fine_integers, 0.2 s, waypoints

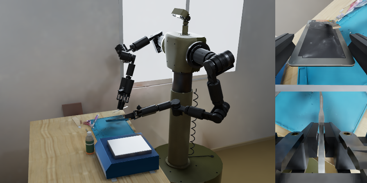R 449 -18 102, 35 18 -92, 45 -89 -1, 8. L 461 127 88, 97 -13 -23, -24 -78 -58, 73. Camera 943 1679 859, -32 -88 -34, -94 34 0
44907,-1802,10248,-29032,-6913,-5923,792,46140,12727,8783,-20758,8466,-17251,7341

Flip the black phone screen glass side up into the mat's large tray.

45390,-3649,10278,-29610,-5145,-6153,217,46158,12724,8774,-16391,12652,-14224,6714
